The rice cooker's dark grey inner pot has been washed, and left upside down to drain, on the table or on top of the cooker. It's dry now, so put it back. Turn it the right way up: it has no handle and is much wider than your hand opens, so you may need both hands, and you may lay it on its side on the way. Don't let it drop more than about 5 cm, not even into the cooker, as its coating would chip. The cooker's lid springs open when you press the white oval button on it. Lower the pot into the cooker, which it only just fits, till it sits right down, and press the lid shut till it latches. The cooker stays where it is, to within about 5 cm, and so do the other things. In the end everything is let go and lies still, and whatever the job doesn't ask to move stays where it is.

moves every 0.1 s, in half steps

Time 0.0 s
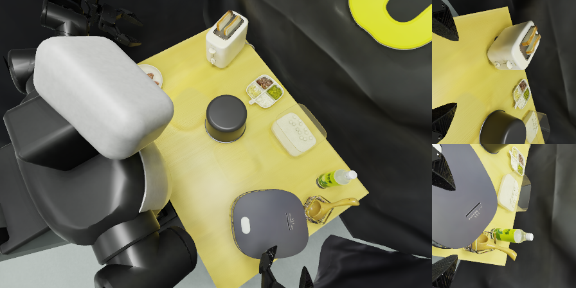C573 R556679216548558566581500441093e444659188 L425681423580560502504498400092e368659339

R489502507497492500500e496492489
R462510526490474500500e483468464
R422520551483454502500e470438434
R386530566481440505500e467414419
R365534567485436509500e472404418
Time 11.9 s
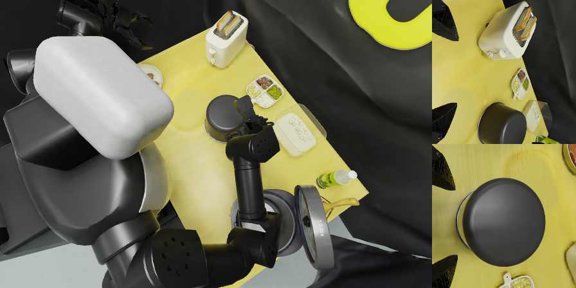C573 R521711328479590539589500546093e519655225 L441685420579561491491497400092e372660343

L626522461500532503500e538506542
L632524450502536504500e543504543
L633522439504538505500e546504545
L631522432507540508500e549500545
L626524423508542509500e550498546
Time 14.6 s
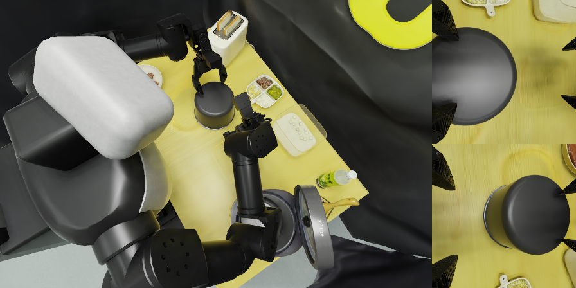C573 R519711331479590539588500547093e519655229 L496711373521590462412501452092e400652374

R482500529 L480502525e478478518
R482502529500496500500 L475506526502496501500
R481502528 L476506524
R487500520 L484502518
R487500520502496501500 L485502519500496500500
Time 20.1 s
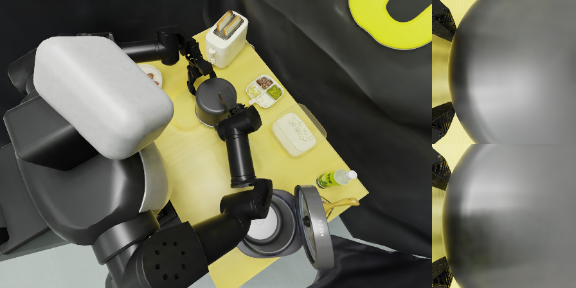C573 R509739349478591535586501551089e514653249 L487737386523591466417500445089e397652373

R477482523508496503500 L508496476497504498500
R477482523508496503500 L508498476497504498500
R478484521506496502500 L510498475495504496500
R477482523506496502500 L510496475495504496500
R477484523505496504500 L507496475494504498500
R481462515518496493500 L513476467499506482500
R486440512532496482500 L521454460504506468500
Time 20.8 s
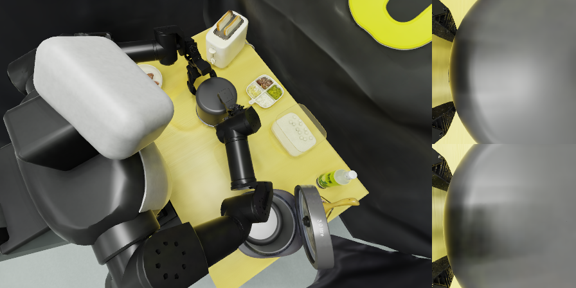C573 R511736349484590540586493551088e515654245 L489734385530590468417508445089e393651372

R482430504537494478500 L517442452505508461500
R477428500534494478500 L515442448505510461500
R474428498533492480500 L513444447505512461500
R475430496534492478500 L513444444505512461500
R475432490534490478500 L511444440504512462500
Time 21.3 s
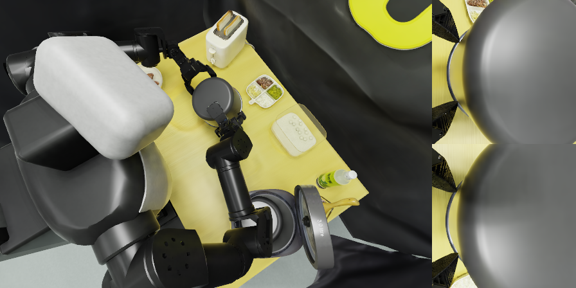C573 R514724345502580559581464546088e516657226 L492722380555579474422537451088e378647370

R471434488536488480500 L509446439504514462500
R473434486534488478500 L510446437505516461500
R471436482532488479500 L509448436504516462500
R469436481532486479500 L509448433505516464500
R472438478532486479500 L510448432505516464500
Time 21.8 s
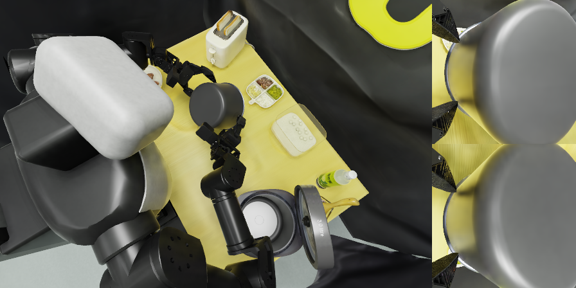C573 R516710336516559579564433537088e516653204 L495709371577559473436567462088e368645365

R472440474532486479500 L509448429504518462500
R471440472532484479500 L509448429504518462500
R468442473529482479500 L507452429505518464500
R469444471527484478500 L508452428505520464500
R469444468527482478500 L506452426505522464500
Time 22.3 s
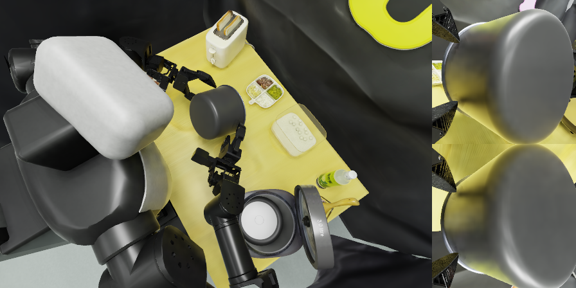C573 R518699326519535592542413525088e516644187 L498698360588535467456587476088e366647361

R467446467527482478500 L508452428507522465500
R473448464526482477500 L509454423507522465500
R475452463523482477500 L507456419508522466500
R478454460521480476500 L506456416508524466500
R481456460522480474500 L506456416508526466500
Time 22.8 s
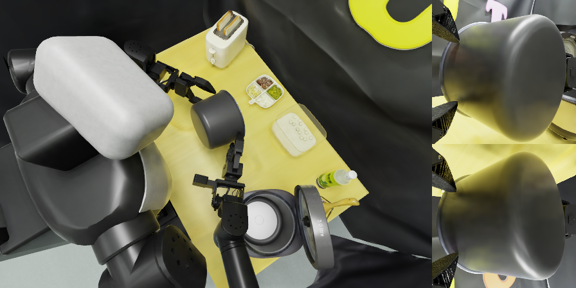C573 R518688314513513598517402511089e516634177 L500688348589513457482598492089e370651358

R481458460521480476500 L505458418510526467500
R482458458520480475500 L505458418510524467500
R482464468516484479500 L502466428507522475500
R486472479512488484500 L502472438505518481500
R482474484510488487500 L502476446505516484500
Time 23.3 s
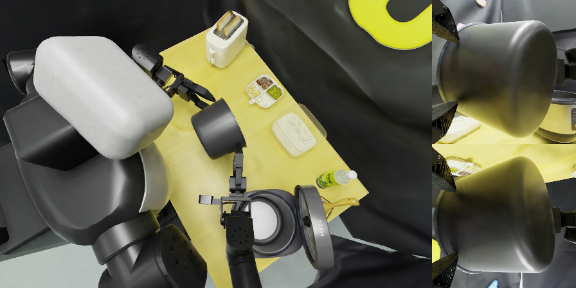C573 R518682304504500600496400500089e516626172 L502681338584500445503600503089e374655358

R482474484510488487500 L500476444504516485500
R483480492508492493500 L498482453500512490500
R483482492508492493500 L497482455501512488500
R483478487509488489500 L496480449504514485500
R483474482510488487500 L500476447507516485500
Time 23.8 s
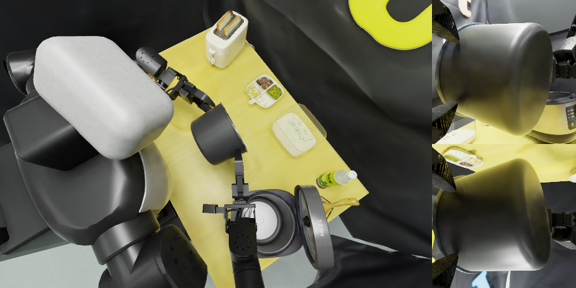C573 R518679299498496600485401495090e516623170 L503678332579495439513599509089e377656358

R486474482510488487500 L500476447507516485500
R485480493506492492500 L500482457503512490500
R488482493506492492500 L500484457502512491500
R487478487507490488500 L501482453503512487500
R488476483508488486500 L500480447505514484500
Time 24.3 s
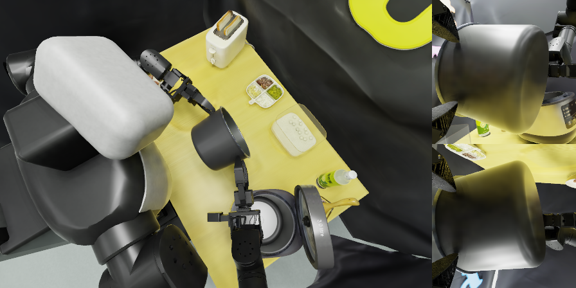C573 R519676293492493599474404491090e516619168 L504676326574491433524596514089e380657359

R488476483508488486500 L499478449507514485500
R488480493507492491500 L499482459503512490500
R488480493507492491500 L499482459503512490500
R487478487507490488500 L500482454504512488500
R491476483508490486500 L501480450507514485500
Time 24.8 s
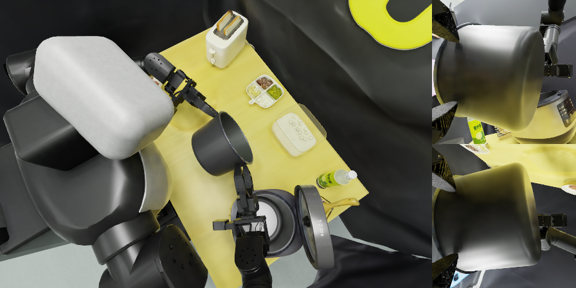C573 R519674287485491598464408486090e515615167 L504673321568490427534592519090e383658360

R492476484509490485500 L501480450507514485500
R491480493507492491500 L499484462503510490500
R491480493506492492500 L499484462503510490500
R490478487507490488500 L500482454507512488500
R491476483508490483500 L502478451508512486500
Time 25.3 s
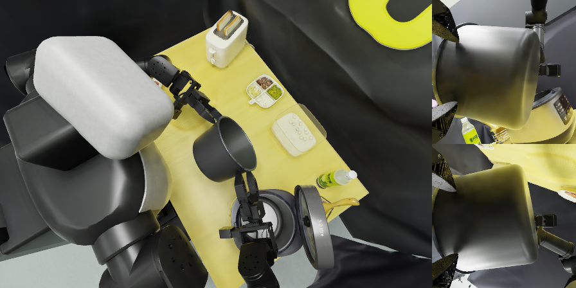C573 R520672282479491597454413482090e515612165 L506671315561490422544587523090e387659361

R492476484508490483500 L501480453508512486500
R493478482507490485500 L499484452508514486500
R493478482505490484500 L502484451509514485500
R492478481506490482500 L504482452509512485500
R492478484507490485500 L503480454508512486500
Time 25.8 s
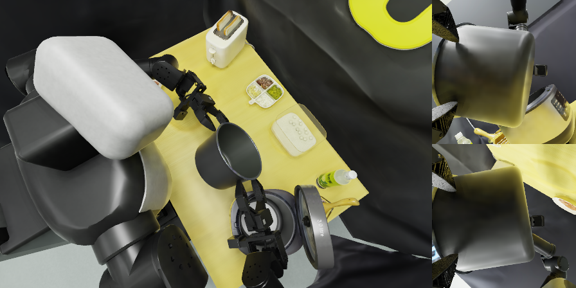C573 R521670275472493596442421478090e514607164 L507669307554492416556578528090e392660362

R491480483505490484500 L501482456508512486500
R492480481506490482500 L503482454509512485500
R492480481506490482500 L501484453511512486500
R492482484505490484500 L501484456510512487500
R495482484505490484500 L503484457510510487500
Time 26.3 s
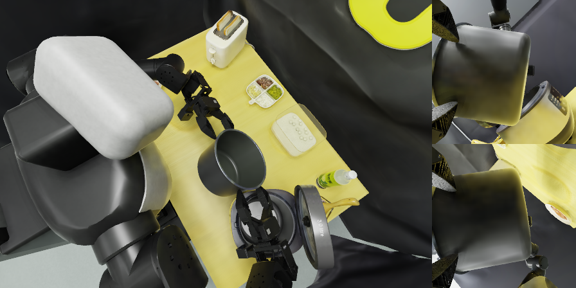C573 R522668268465498594432431474091e513603162 L508668301546496411566568531090e397660363

R495482484505490484500 L504484455511510486500
R495482481503492482500 L503484454512512484500
R492482484503492482500 L503484457511510486500
R492484484502492484500 L505484458511510486500
R493486482503492482500 L506486456511510486500
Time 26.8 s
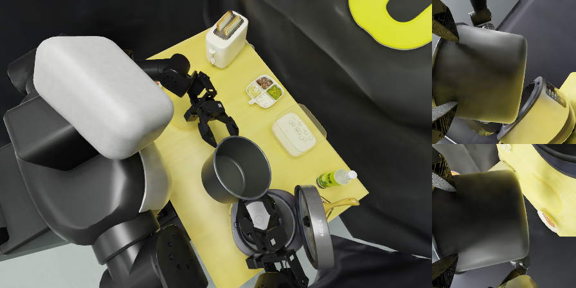C573 R523667261462505592423443471091e511598161 L510667294540503408575557534090e402660364

R495486481503492482500 L506484456512510484500
R492486484502492484500 L505484458510508487500
R492488484502492484500 L505484458511508486500
R493488482503492482500 L506486456512508484500
R493488480502492481500 L506484456512508484500
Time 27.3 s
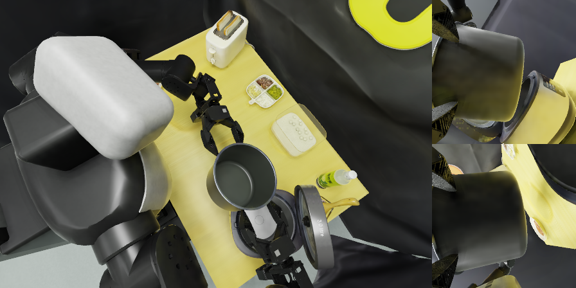C573 R525665254460513591416456469091e509593160 L512666287535511407582544536091e408660365

R492490484502492484500 L503482460510508487500
R492492484502492484500 L505484461511508486500
R493492482501492483500 L505486458514508485500
R493492480499494482500 L505484454514508485500
R491492485499494484500 L505484461511508486500
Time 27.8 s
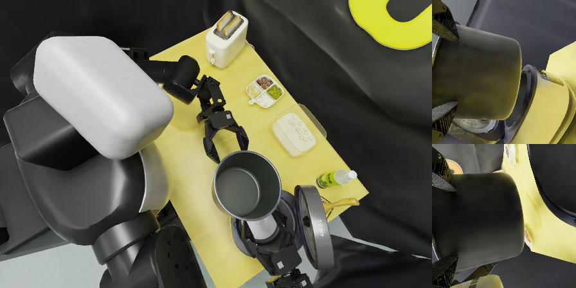C573 R527665248460522589410470467091e507589159 L514666281532521408587531537091e414659366

R492494484499494484500 L505484461511508486500
R495494484502494481500 L507486458512506484500
R495496481500494480500 L507484455515506484500
R493496487499494484500 L503484460511506486500
R494494488499496484500 L507482462511506486500
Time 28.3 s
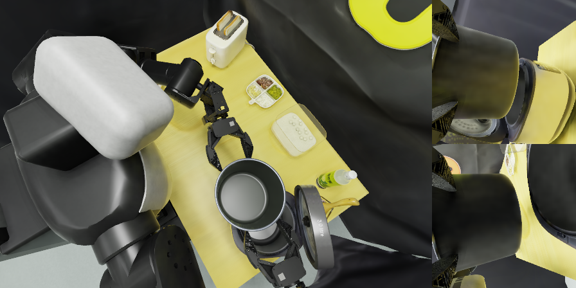C573 R529665241463531588407484467091e505584159 L516667275532530410591517538091e420658366

R494496485501496483500 L507486458511506486500
R496498482499496482500 L507484455512506484500
R495498484499496484500 L506486456512506484500
R495498486500496487500 L507484458510506487500
R497500485500496490500 L509484456506506489500
